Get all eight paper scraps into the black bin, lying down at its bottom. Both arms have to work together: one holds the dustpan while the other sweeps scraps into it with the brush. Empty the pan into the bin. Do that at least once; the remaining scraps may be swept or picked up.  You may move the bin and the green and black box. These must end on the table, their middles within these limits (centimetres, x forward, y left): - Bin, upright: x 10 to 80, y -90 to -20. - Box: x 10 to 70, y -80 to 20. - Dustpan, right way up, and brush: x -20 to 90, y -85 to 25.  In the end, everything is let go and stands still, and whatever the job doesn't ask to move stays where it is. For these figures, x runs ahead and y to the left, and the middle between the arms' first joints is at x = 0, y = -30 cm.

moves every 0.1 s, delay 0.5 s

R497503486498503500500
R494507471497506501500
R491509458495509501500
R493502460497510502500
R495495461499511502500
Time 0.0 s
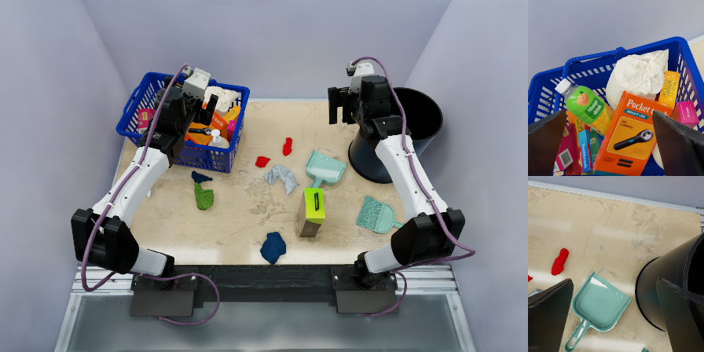C561 R563666404492547588599490514089 L451663408513523596592532480089

R496499461499511502500
R493506456498511502500
R495505464498509502500
R497503464499510502500
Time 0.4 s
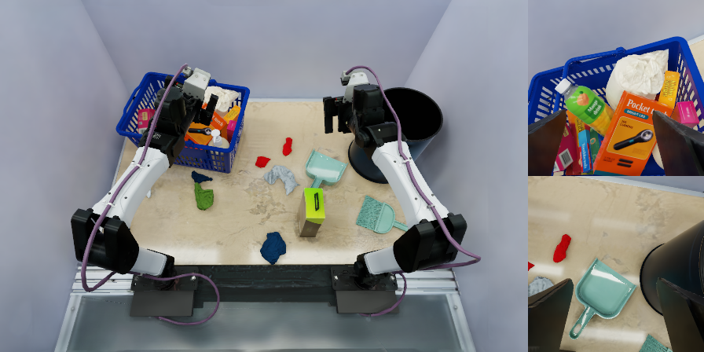C561 R560671396494552585599490513089 L451663408513523596592532480089

R498503463499511502500
R494507456498510502500
R497505464499509501500
R500504464499510502500
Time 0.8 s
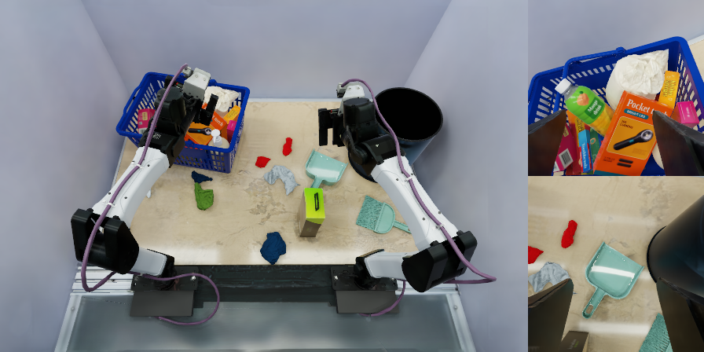C561 R556671384498554584599491508089 L451663408513523596592532480089

R501507463499511501500
R498509456499511501500
R501507465500510501500
R505507465500511501500
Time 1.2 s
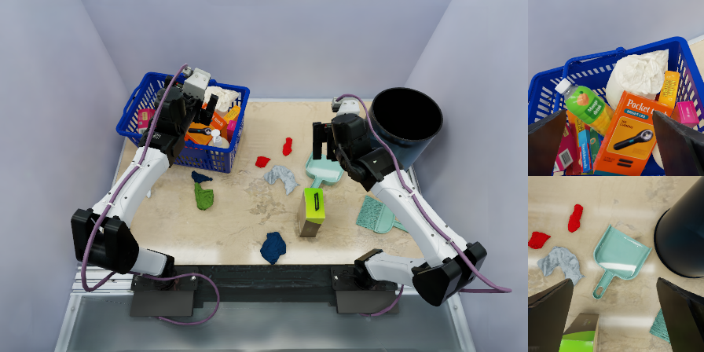C561 R551673373500555583600493505089 L451663408513523596592532480089

R506509465501512501500
R503511458501511501500
R504508466501509500500
R508508468502510500500
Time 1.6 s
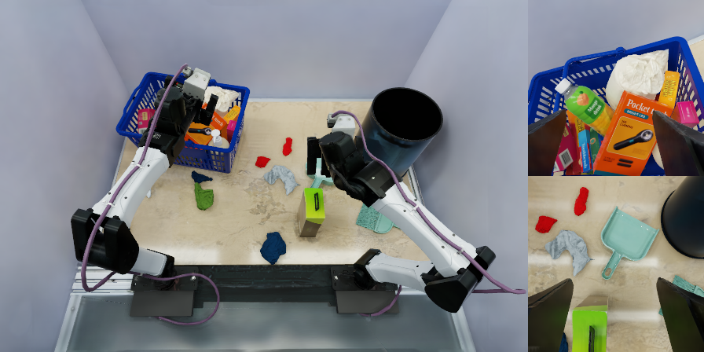C561 R547675362501557582600495503089 L451663408513523596592532480089

R509509468502510500500
R506511462503508499500
R507509471503507499500
R509509478503507498500
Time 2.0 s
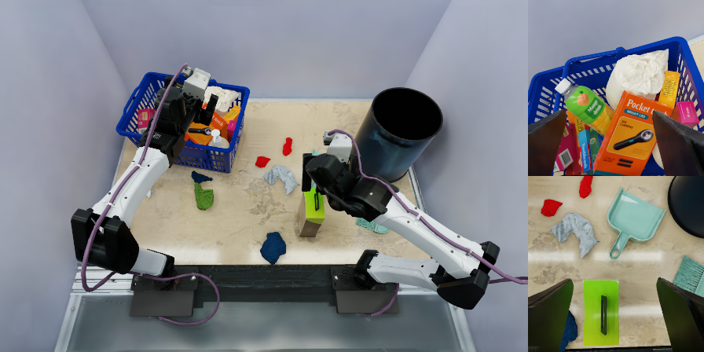C561 R544677350501558582600497501089 L451663408513523596592532480089

R508508484504507498500
R505507485504505498500
R505504490504503497500
R507503494504504497500
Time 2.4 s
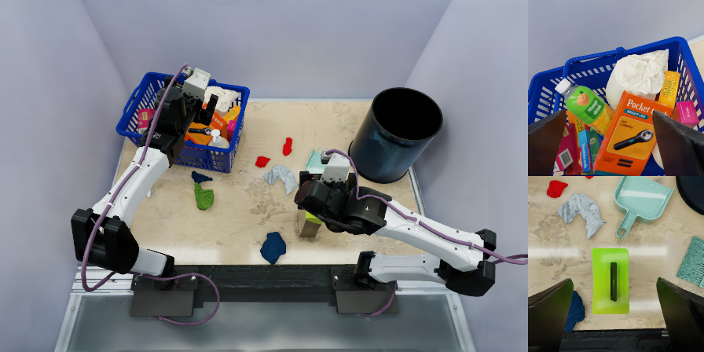C561 R541680338500559581600500500089 L451663408513523596592532480089

R507501496505503497500
R505501495505502497500
R504501496505501497500
R505500497505502497500
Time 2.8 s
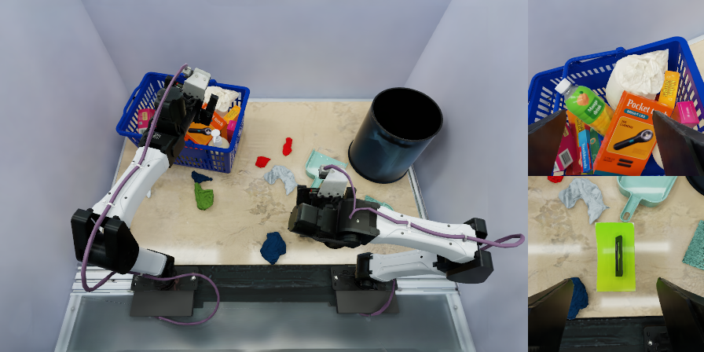C561 R539684331500560580600501499089 L451663408513523596592532480089

R505500498505501497500
R505500498505501496500
R506499500505501496500
R507498502506502496500
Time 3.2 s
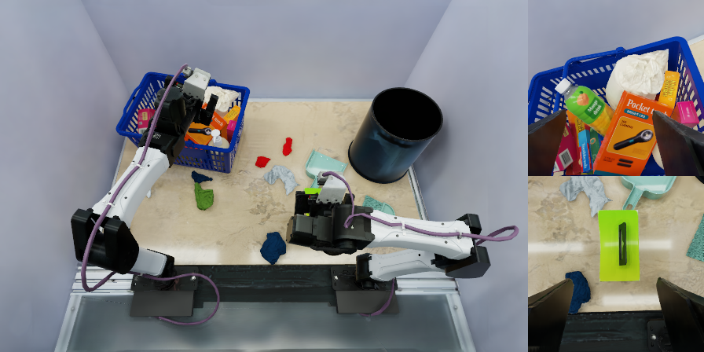C561 R538685328500560580600502499089 L451663408513523596592532480089

R508497504506502496500
R508497505506501496500
R509496506506501495500
R508496506506501495500
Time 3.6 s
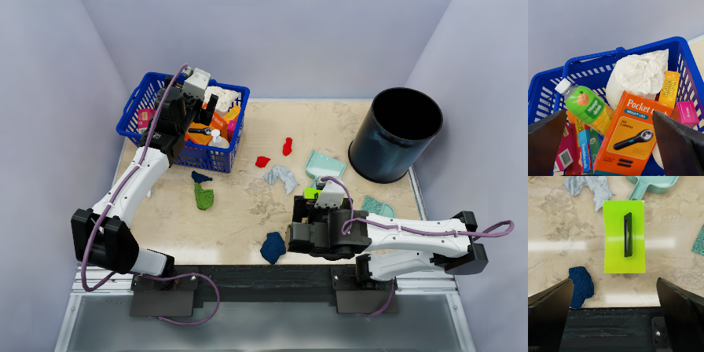C561 R537686325498561579600504500089 L451663408513523596592532480089

R507496505505501496500
R505497503503500497500
R503498502
hold
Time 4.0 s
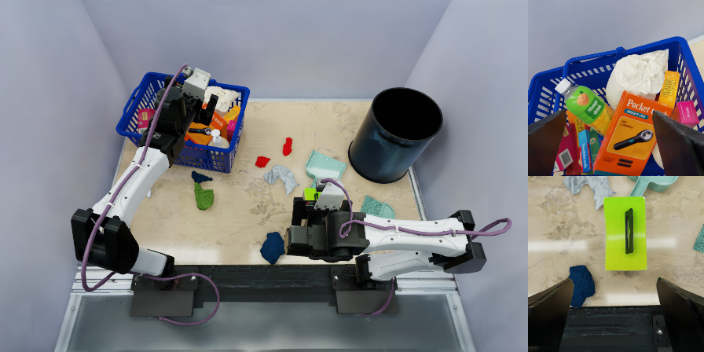C561 R536687325499560580600504499089 L451663408513523596592532480089

hold
hold
hold
R495512508500498502500
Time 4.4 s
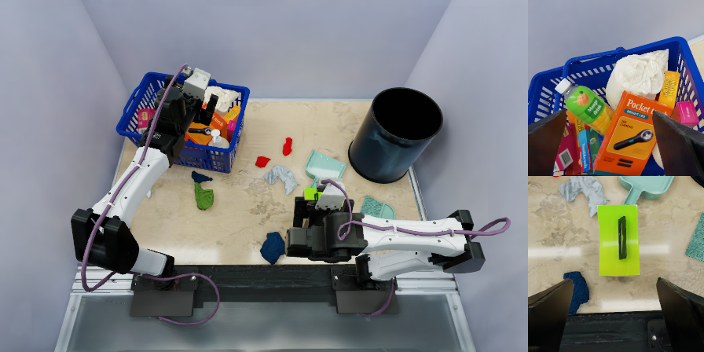C561 R538686326501557582600500498089 L451663408513523596592532480089

R490523517500497504500
R488523517500496505500
R486522520500497507500
R483522519500496507500
R486519515499497506500
